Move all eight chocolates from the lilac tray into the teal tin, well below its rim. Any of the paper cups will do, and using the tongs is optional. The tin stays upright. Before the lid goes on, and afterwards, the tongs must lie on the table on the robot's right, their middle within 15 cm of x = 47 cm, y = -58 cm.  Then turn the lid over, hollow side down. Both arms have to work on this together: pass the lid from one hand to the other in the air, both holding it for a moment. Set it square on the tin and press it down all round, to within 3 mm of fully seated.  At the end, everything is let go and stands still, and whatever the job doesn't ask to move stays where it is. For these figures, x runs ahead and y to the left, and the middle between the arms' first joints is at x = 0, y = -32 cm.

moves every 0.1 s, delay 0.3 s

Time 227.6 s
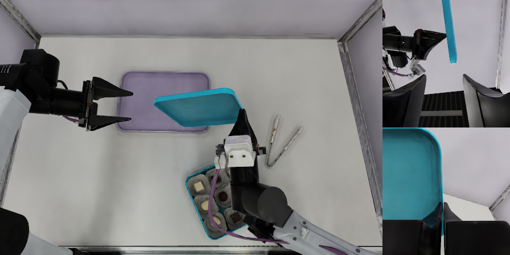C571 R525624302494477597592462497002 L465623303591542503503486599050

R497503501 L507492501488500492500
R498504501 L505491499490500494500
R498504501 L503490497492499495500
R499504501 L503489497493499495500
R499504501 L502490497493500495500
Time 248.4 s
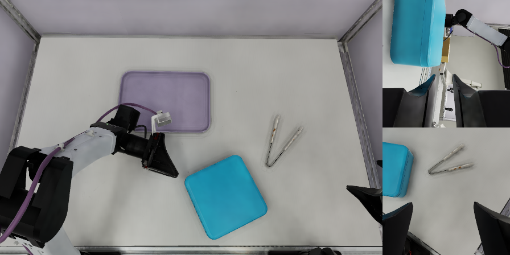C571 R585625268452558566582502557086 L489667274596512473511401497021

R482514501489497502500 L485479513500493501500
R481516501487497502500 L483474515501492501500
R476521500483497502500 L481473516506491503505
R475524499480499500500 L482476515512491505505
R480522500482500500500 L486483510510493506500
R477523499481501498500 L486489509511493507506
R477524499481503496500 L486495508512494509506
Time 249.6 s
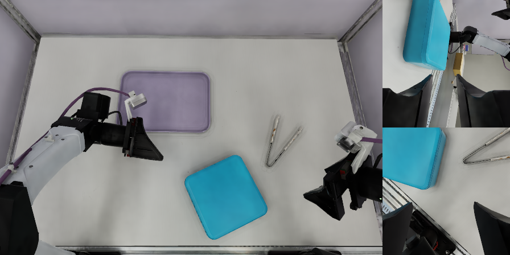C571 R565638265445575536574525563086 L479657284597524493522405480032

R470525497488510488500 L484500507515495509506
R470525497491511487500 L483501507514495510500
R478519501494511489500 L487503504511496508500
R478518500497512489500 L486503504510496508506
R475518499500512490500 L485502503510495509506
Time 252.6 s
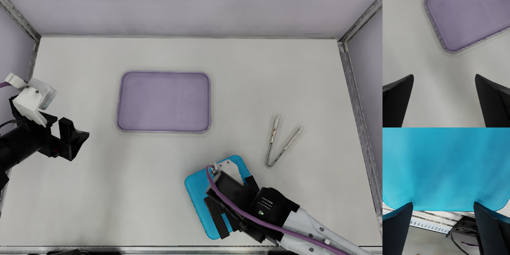C571 R527673245492599508591504542086 L427636298537557573590499456085

R487471527513501509500 L498504501
R481476539510501504500 L499499503
R477481548508500501500 L499498503
R481489541506499499500 L500498503
R485495540504498497500 L500498503
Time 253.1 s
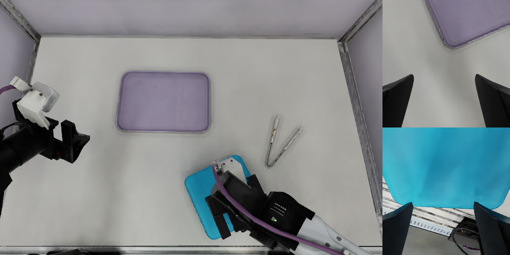C571 R526668248484598515591508541086 L426639297535560572590498458085

R486495541504498497500 L500499502
R486492538505498498500
R487496540504498497500
R489500540503498496500
R491498535503498497500
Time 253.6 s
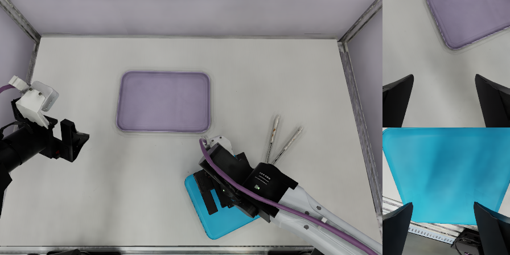C571 R518666262484597517591508540086 L426638298535559573591499458085

R494508528501498495500
R498514518499497493500
R498514514499497494500
R499513512499498494500
R501508509500499495500
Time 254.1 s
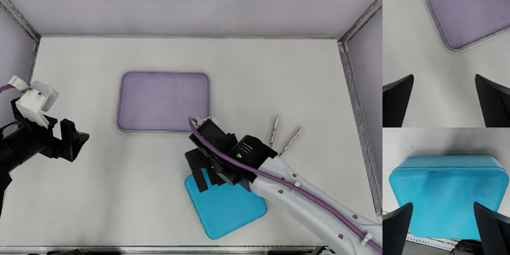C571 R514668272487598516592506540086 L426638298535559573591499458085

R500504508501499496500
R500503508501499497500
R500506507501499496500
R500505507501499496500
R500505507501499497500
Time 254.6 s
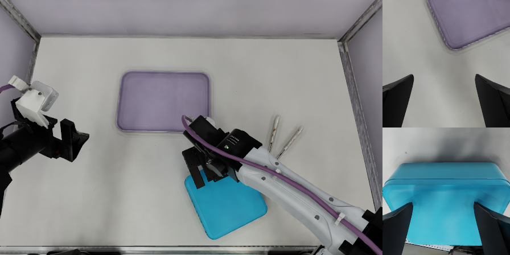C571 R514673274491599512591504540086 L426638298535559573591499458085

R500505507501499497500
R500505507502499497500
R500505507502499497500
R500505507502499497500
R502490508505499501500
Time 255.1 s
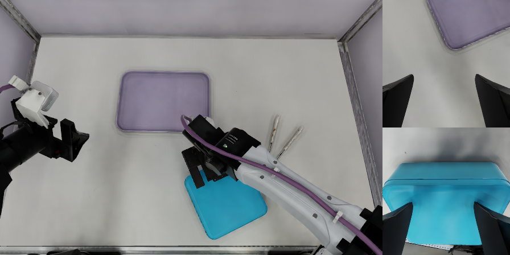C571 R514673274491599511591503540086 L426638298535559573591499458085

R503475508509499505500
R503468507510499507500
R514459507511498509500
R525454507510497510500
R535454506509497510500
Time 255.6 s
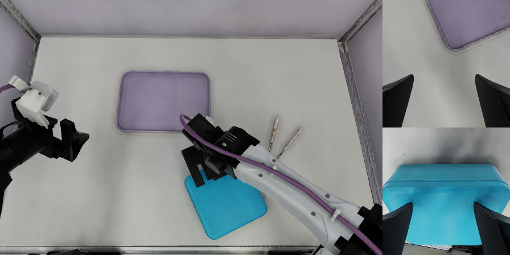C571 R514672275492599512591503541086 L426639298535559573591499458085

R528465502506497508500
R530473496503495507500
R532479491501492506500
R540479489500492506500
R534479490501493505500
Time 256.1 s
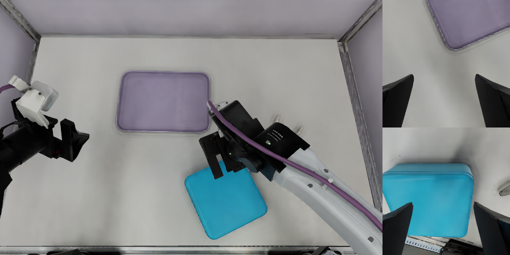C571 R523659281482596524591507541086 L426638298535559573591499458085

R533477488503492506500
R532478484504490507500
R538479481504490508500
R531481483504492507500
R529480481506491507500
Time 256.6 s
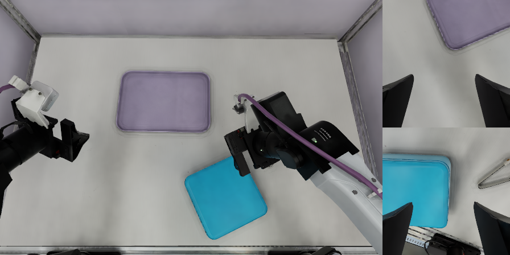C571 R536654281477594525589510545086 L426638298535559573591499458085

R527482477507489506500
R533483474508489507500
R527484478507491506500
R523484476510490506500
R517487475510489505500
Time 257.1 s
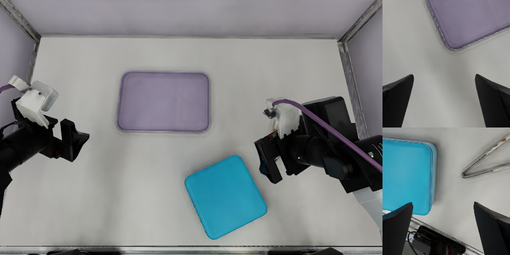C571 R551649279470591530586512550086 L426638298535559573591499458085

R517489473510489505500
R515487476510491505500
R508490480509491505500
R503494481507491504500
R500496482506492504500
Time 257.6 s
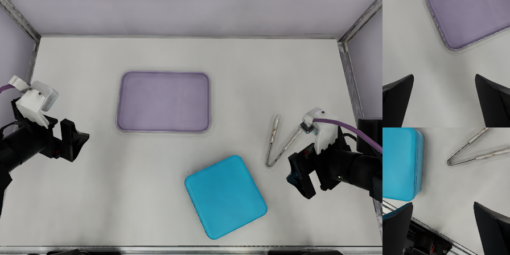C571 R563644273466586539583508555086 L426638298535559573591499458085

R499495483506493504500
R498495485506494504500
R497495485506494503500
R497496486506494503500
R497496486506494504500
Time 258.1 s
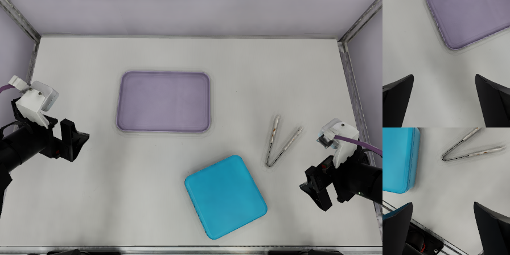C571 R569642269464582545580503559086 L426638298535559573591499458085

R495497488504495504500
R492497490503496504500
R490499491501496504500
R490499492501496504500
R490499492501496504500
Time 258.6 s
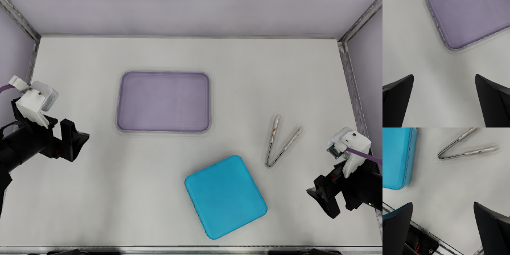C571 R571640267463579549579499561086 L426638298535559573591499458085

R490499492501497504500
R491499493501498504500
R494498496500498503500
R496499498
hold
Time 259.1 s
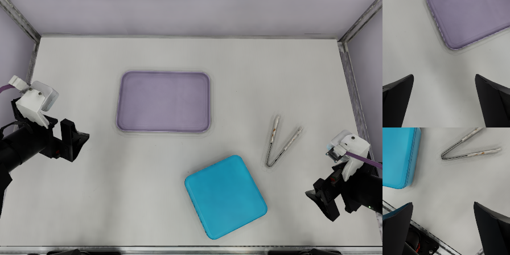C571 R570640266461578549578500563086 L426638298535559573591499458085

hold
R501499502
R501499502
R501499502
R501498501
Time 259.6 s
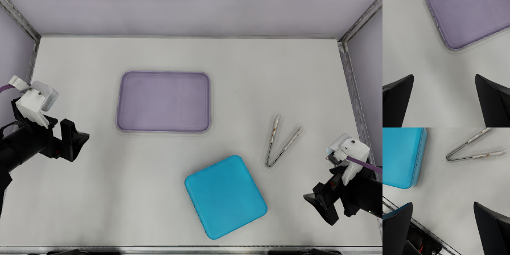C571 R568640265458577548577501564086 L426639298535559573591499458085

R501498501
R501498501
R501498501
R501498501
R501498501
R501498501
R501499501
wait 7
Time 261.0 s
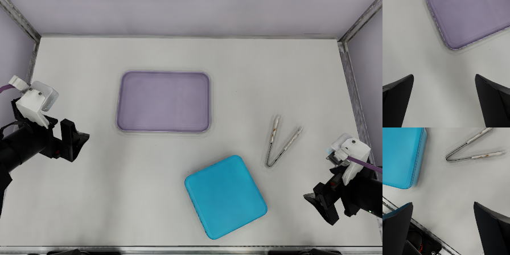C571 R568640265458577549577501564086 L426639298535559573591499458085

done
